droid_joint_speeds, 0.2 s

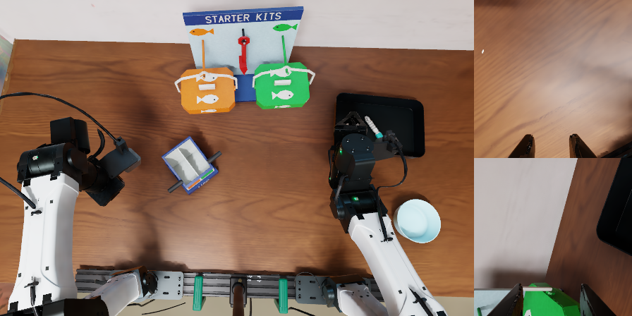R joints 10 78 43 9 25 78, 411 -263 216, 87 -30 -39, -47 -25 -85, 30. L joints 14 85 72 -78 0 54, 244 315 172, 0 1 -100, -65 -76 -1, 20. Camera 145 6 874, 25 1 -97, 3 -100 0

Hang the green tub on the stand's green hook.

[-0.02, 0.01, 0.00, 0.01, -0.03, 0.01, 0.69, 0.00, 0.00, 0.00, 0.00, 0.00, 0.00, 0.79]
